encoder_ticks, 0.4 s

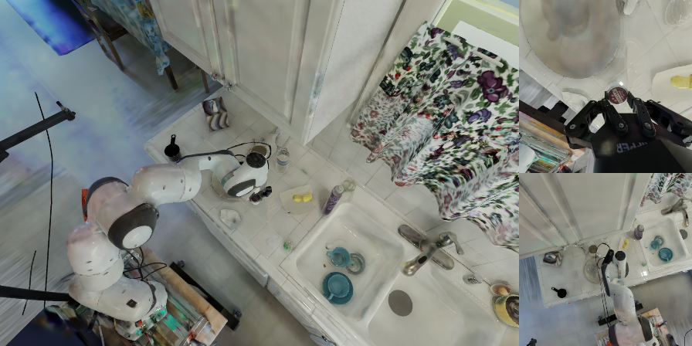R joints 19 24 -30 -115 17 135 118, 591 -100 290, -3 0 -100, 67 -74 -2, 44. Camera 240 -392 1438, 36 28 -89, 61 -79 0
2267,2327,1705,744,2245,3579,3385,44

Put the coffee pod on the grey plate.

2332,2326,1721,748,2238,3596,3472,5
